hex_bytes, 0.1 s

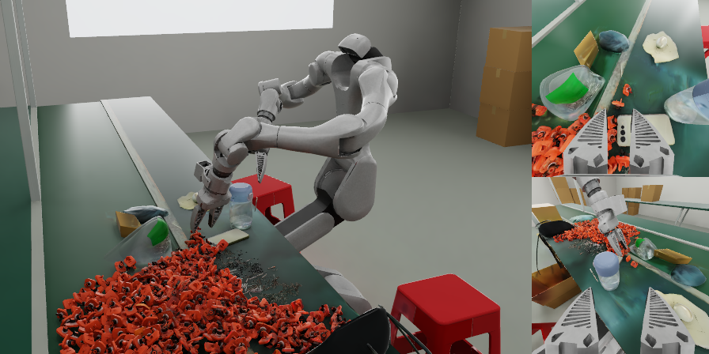R -81 687 1877, -30 66 -69, -91 1 41, 119. L -200 762 1637, -30 89 35, 77 1 64, 56. Camera 825, 0 34 94, 100 0 0

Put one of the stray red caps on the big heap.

89F77D8658498317B40007EE8078297C07CD83D89A
